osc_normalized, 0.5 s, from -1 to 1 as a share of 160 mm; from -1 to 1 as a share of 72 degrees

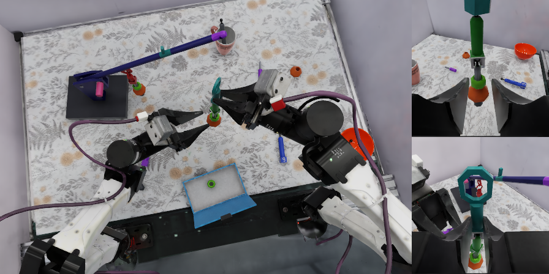R 292 -50 357, 59 81 2, 81 -59 1, 14. L 277 -7 247, 29 -95 14, -96 -28 6, 31. Camera 116 9 883, 18 -3 -98, -18 -98 0

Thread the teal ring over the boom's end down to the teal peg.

[0.496, -0.321, -0.028, -0.046, 0.040, 0.115, 1.00, 0.003, 0.005, -0.008, 0.005, 0.005, 0.003, 0.32]
